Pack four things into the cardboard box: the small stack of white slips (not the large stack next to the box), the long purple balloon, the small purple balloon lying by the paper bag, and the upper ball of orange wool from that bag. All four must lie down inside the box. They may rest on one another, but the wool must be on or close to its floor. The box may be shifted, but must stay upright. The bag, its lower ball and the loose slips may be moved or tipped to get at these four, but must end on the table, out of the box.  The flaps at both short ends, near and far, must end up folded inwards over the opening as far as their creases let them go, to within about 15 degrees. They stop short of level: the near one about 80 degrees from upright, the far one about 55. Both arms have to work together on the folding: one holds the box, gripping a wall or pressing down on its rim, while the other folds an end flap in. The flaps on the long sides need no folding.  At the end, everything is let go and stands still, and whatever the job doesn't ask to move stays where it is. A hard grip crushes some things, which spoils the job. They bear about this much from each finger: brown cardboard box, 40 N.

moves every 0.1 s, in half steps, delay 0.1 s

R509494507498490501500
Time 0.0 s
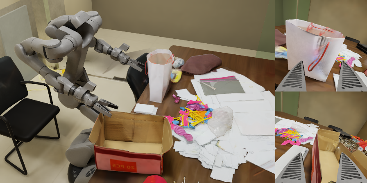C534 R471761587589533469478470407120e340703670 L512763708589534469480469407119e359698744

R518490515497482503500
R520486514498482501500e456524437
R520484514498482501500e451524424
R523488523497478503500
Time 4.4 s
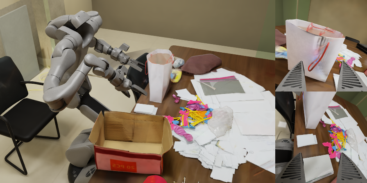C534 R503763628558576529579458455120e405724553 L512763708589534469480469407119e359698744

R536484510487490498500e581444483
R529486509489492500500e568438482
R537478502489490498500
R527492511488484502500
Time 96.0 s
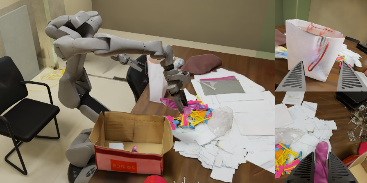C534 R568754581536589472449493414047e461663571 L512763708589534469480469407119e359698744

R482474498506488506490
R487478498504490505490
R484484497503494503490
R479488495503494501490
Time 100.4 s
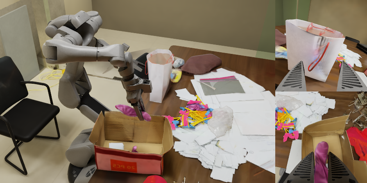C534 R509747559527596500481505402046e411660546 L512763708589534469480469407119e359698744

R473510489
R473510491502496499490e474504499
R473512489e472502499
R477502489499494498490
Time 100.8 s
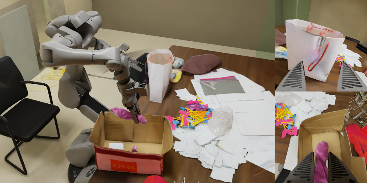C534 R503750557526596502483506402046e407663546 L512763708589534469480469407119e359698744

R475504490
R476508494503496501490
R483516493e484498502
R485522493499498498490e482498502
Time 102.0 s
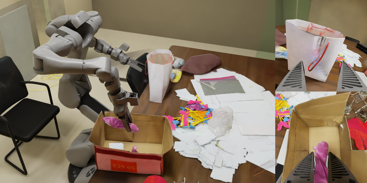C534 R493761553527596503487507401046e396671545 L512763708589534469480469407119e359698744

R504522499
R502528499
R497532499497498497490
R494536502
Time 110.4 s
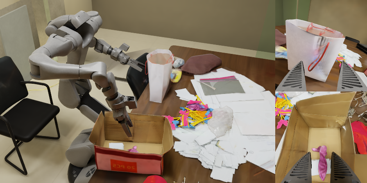C534 R494766553533594504494506400066e391676546 L512763708589534469480469407119e359698744

R499470504
R506468504
R507468512503498501500
R507468512
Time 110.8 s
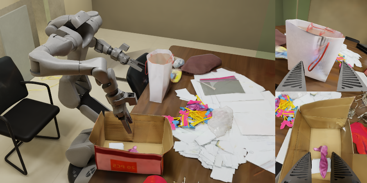C534 R494761554532595505496507400066e392673546 L512763708589534469480469407119e359698744

R503474514503498503500
R502474512
R501476515503498501500
R503474514
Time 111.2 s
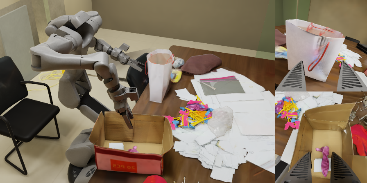C534 R495755557531595507497508400066e395667546 L512763708589534469480469407119e359698744

R505470515504498501500
R508472516503498501506
R507480521503496501506
R508482523
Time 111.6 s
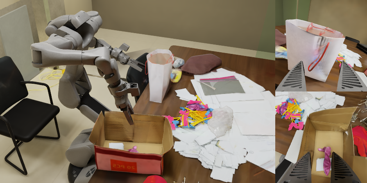C534 R496750560531595509499510400070e396663546 L512763708589534469480469407119e359698744

R508482523502498499500e508472504
R511480524502498499500
R509478524502496499500
R511476526
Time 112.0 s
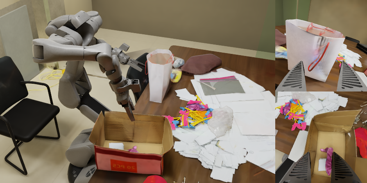C534 R497747564530595510501510401072e398658547 L512763708589534469480469407119e359698744

R510480526504498501500
R511486526504496501500
R510490528
R509492531
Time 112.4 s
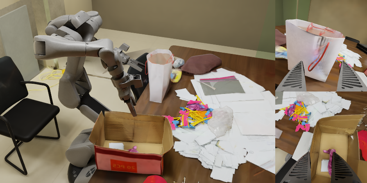C534 R499743568530595512504512401072e400655548 L512763708589534469480469407119e359698744

R513490529502498499500
R513490529502496499500
R512490532
R510490533502496499500
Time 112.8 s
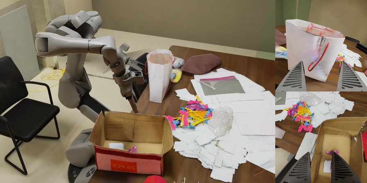C534 R501741573530594514505513401072e403652549 L512763708589534469480469407119e359698744

R511490530
R512492532504496499508
R513492529502496499508
R513494529
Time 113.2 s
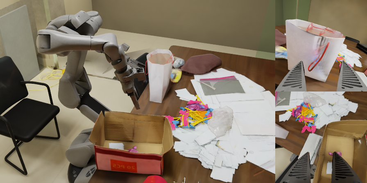C534 R503739579530594515508513401077e405649550 L512763708589534469480469407119e359698744

R512494532502498499500
R512496532504496499500
R512494532
R512494534503496501500
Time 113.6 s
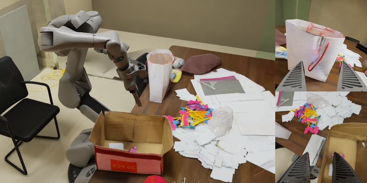C534 R505738584530594517510514402079e407647551 L512763708589534469480469407119e359698744

R512494532
R507498521
R509496520502498499500
R510494528
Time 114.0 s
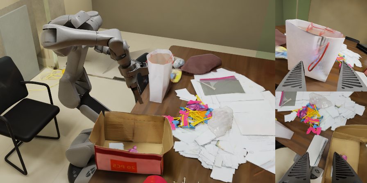C534 R507737589530594517512514402079e410644552 L512763708589534469480469407119e359698744

R512494534504498499500
R512494532502496499500
R512494532
R512494534504498499500
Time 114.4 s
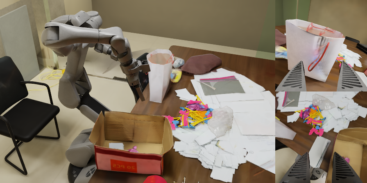C534 R509736594530594519514515402079e412642553 L512763708589534469480469407119e359698744

R513494531504498499500
R512494532503496501500
R507496521
R507498521502498499508
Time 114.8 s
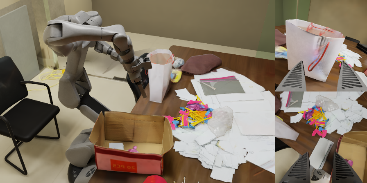C534 R511735599530593520517516403079e415640555 L512763708589534469480469407119e359698744

R508496529504498499507
R510494535
R512494532503498501500
R512494532502496499500
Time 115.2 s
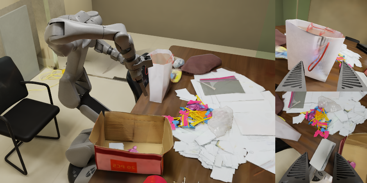C534 R513734604530593522518517403085e417639556 L512763708589534469480469407119e359698744

R512494532
R510494535504498499500
R512494532502496499500
R507496521
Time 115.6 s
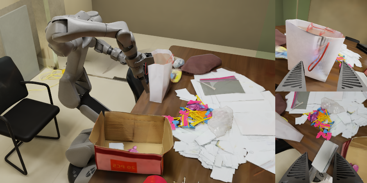C534 R515732609530593523521517404085e420637558 L512763708589534469480469407119e359698744

R508496523503498501505
R510494528504498501505
R510494533
R512494534
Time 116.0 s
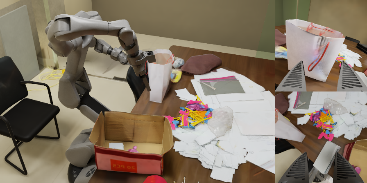C534 R516732613529593524523518404089e423636559 L512763708589534469480469407119e359698744

R513492531502498499500
R515494529
R513494531502496499500
R514494533
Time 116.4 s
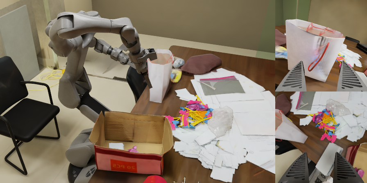C534 R518730619529592525524518405089e426634562 L512763708589534469480469407119e359698744

R508496523
R507496521504498499500
R511494526
R513494531502498499500
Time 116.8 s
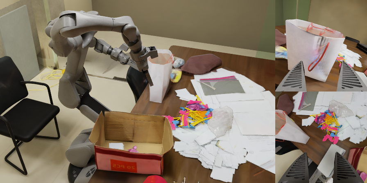C534 R520729623529592526526519405089e429633563 L512763708589534469480469407119e359698744

R512494534503498501500
R513494531502498499500
R512496532502498499500
R512494534502498499500
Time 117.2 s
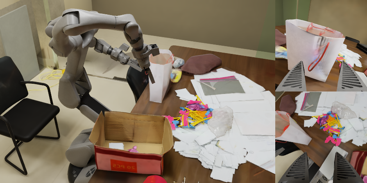C534 R522728628529592527528519406089e432632566 L512763708589534469480469407119e359698744

R512494532503498501500e520504510
R507496521e514506503
R505502519503498501506
R506498528502498499506
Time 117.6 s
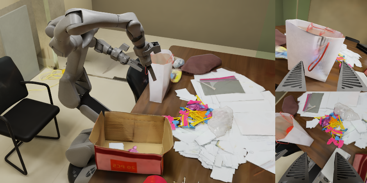C534 R524727633528592529530520407090e435632568 L512763708589534469480469407119e359698744

R508496533
R510496533502498499500
R512496532
R512496534504498501500
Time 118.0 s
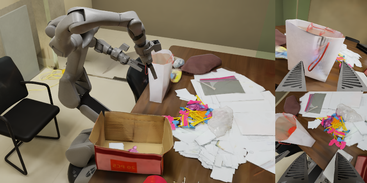C534 R525727638528591529531520407094e438631570 L512763708589534469480469407119e359698744

R512494534
R510496535503498501500
R506498523
R504500522
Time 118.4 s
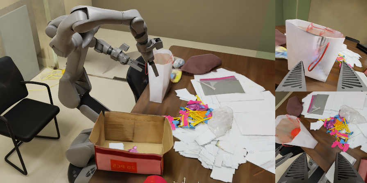C534 R527726643528591531533521408094e441631573 L512763708589534469480469407119e359698744

R505498530503498501500
R510496535
R508496535504498499500
R508498535
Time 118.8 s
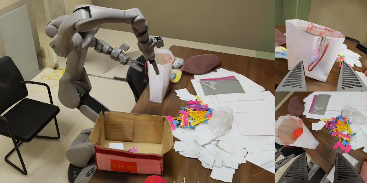C534 R528726648527591531534521408094e443631576 L512763708589534469480469407119e359698744

R508498535503498501500
R510498535
R506498534503498501500
R502500523
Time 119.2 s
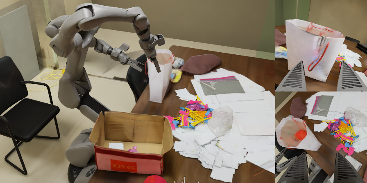C534 R530725654527591533535522409094e446630579 L512763708589534469480469407119e359698744

R504500522
R507498531502498499500
R508496535
R508498535
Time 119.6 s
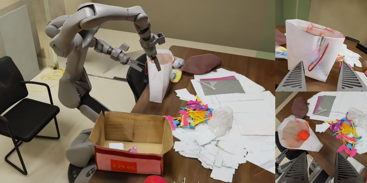C534 R531725658527590533537522410094e448630582 L512763708589534469480469407119e359698744

R510498535503498501500
R510498535
R506500534
R504500535
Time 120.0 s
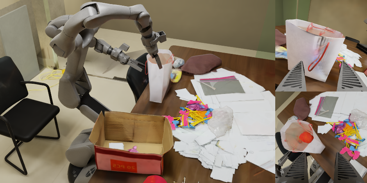C534 R533725664526590534538523410094e451631585 L512763708589534469480469407119e359698744

R502500523e511510502
R504500524502498499500e511512502
R504502528
R505502532
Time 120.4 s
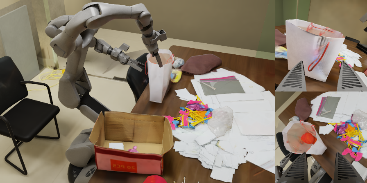C534 R534725669526590534538523411094e454632588 L512763708589534469480469407119e359698744

R507500536
R507500536503498501500
R507500536
R504502535
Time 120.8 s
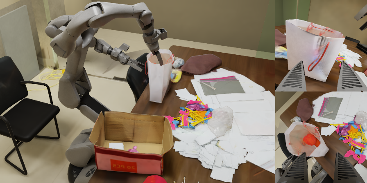C534 R535725674526590535539523411094e456633591 L512763708589534469480469407119e359698744

R502502535e517516511
R502500523e513516502
R501504521503500501500
R504502528
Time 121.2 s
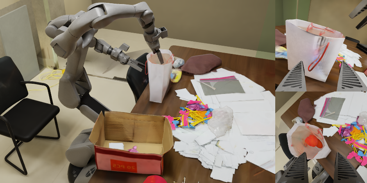C534 R536725679526590535540523411094e459635594 L512763708589534469480469407119e359698744

R505500537504498501500
R505500537
R504502535
R505502537
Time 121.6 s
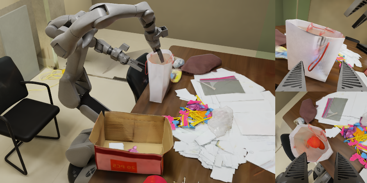C534 R537725685525590537541524412094e461636597 L512763708589534469480469407119e359698744

R507502536e521524516
R505502537e524528513
R499504522
R499504522501498502500
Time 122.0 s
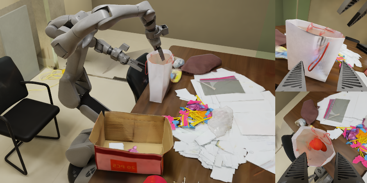C534 R538725691526589537541524412094e465639600 L512763708589534469480469407119e359698744

R502502529
R502502535
R502502535503498501500e521528516
R502502535e522534513
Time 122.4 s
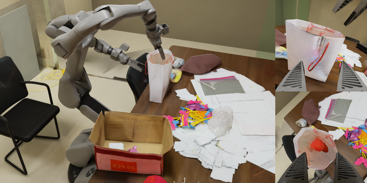C534 R539725696525589537542524412094e467641604 L512763708589534469480469407119e359698744

R503508526
R503506526
R499502528
R499502528e517532513
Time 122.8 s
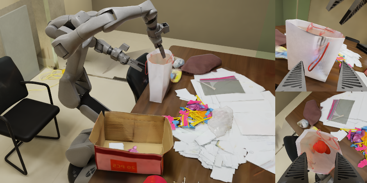C534 R540726700525589537542524413094e470646607 L512763708589534469480469407119e359698744

R498502518e517534505
R500508511503498503500
R504504511
R502502518
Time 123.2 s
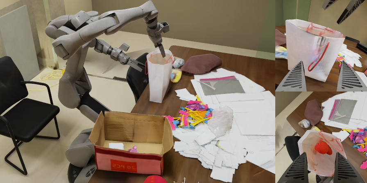C534 R540726704525589538543525413094e472650608 L512763708589534469480469407119e359698744

R500502519
R500500517e512530510
R499500515e516536509
R501508508
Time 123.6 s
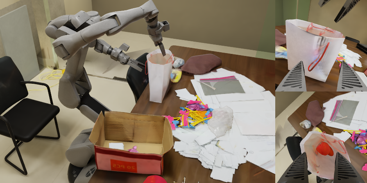C534 R541725707525589539543526414094e473653611 L512763708589534469480469407119e359698744

R501506508
R500502513
R501500515e509528514
R501500515e511532513
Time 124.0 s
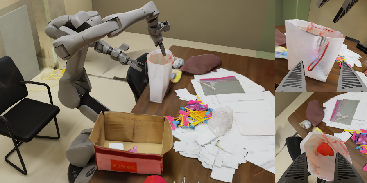C534 R541725708525589539543526413094e475656612 L512763708589534469480469407119e359698744

R500510511
R500506511
R500502513
R500500513e505520515
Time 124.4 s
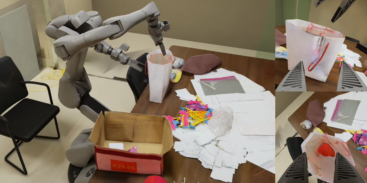C534 R542726710524589539543526413094e476660614 L512763708589534469480469407119e359698744

R499500509e507520512
R499508503
R501504502
hold
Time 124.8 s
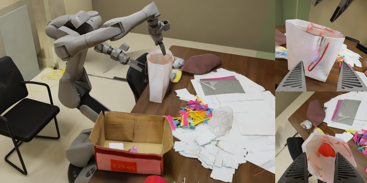C534 R542726711524589539543526413094e476662616 L512763708589534469480469407119e359698744

hold
hold
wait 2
R498512501501502502510
R496524501499504503510
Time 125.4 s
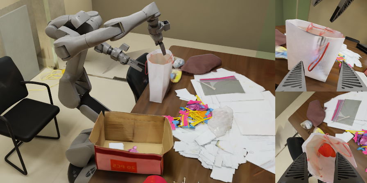C534 R541726712524589539543526414096e477662616 L512763708589534469480469407119e359698744

R496532501499508503505
R494532502499508504500
R496532499499508504500
R496532499499508504500
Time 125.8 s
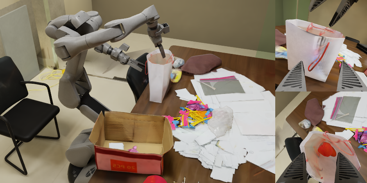C534 R541732712524590537539526412103e477664615 L512763708589534469480469407119e359698744

R494532500499508504509
R496532499499508504509e506524498
R496534499499508504505e506526498
R495532504499508504500
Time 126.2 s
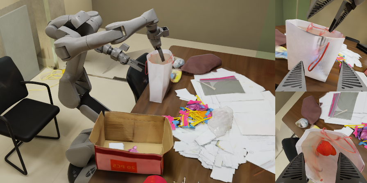C534 R540738713524590535534526410111e478667615 L512763708589534469480469407119e359698744

R498532501499508503500
R494534500498508505500
R492534501498508505500
R494534502499508504500
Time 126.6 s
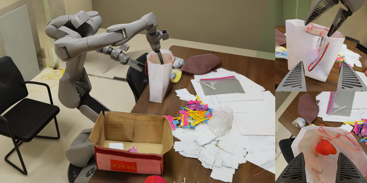C534 R540743713524591533529526408111e478670615 L512763708589534469480469407119e359698744

R494524500499506503500
R494524500499506503507
R497530503499506504507e503526503
R497536503499508504500e505532507
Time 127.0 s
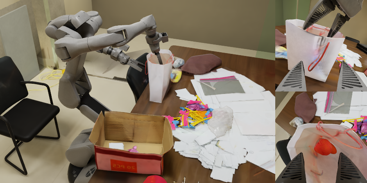C534 R539748713524592532525526407116e478672615 L512763708589534469480469407119e359698744

R498534505499508504500
R498532505499506503500
R499530503499506503500
R500530500499508503500
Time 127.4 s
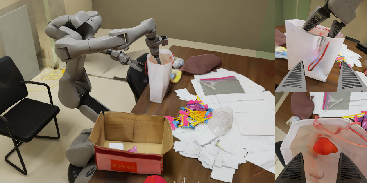C534 R539754714523592530520526406117e479677616 L512763708589534469480469407119e359698744

R498530501499506503500
R496528501497506503500
R497518499e500520506
R500514500e500522506
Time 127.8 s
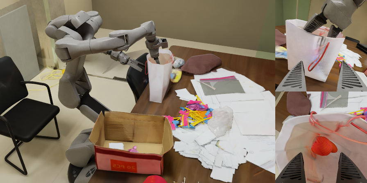C534 R539758715523593528516525404117e479679618 L512763708589534469480469407119e359698744

R503516503501504502500
R503518503
R503516503
R504516501498504501500
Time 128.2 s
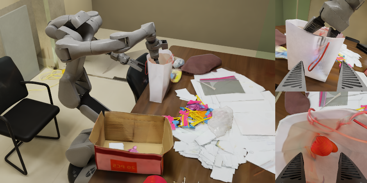C534 R539761716523593528514525404117e479682619 L512763708589534469480469407119e359698744

R504514501
R503514501
R502514499501502502500
R502514499501504502500
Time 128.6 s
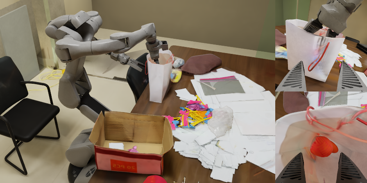C534 R540763716523593527513525404117e479684621 L512763708589534469480469407119e359698744

R504514499
R504514499e499518509
R504514499498502501500e498520511
R499514503
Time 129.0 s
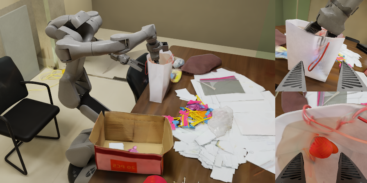C534 R541765716523594527511525404117e479686622 L512763708589534469480469407119e359698744

R499512503499502503500
R501510502
R499510503
R498508501
